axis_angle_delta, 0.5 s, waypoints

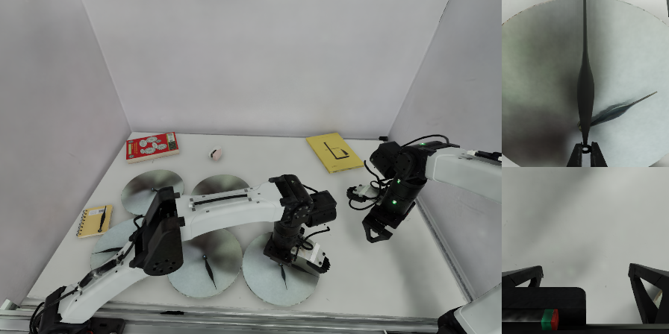R 258 -316 109, 0 0 -100, -73 69 0, 96. L 183 -56 64, 1 1 -100, -91 42 0, 9. Camera -148 9 691, 73 3 -69, 5 -100 1

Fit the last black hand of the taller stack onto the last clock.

left position: 0.0 -0.1 -1.2; rotation: 1.00 0.10 0.00 0.7; gripper: 0.0
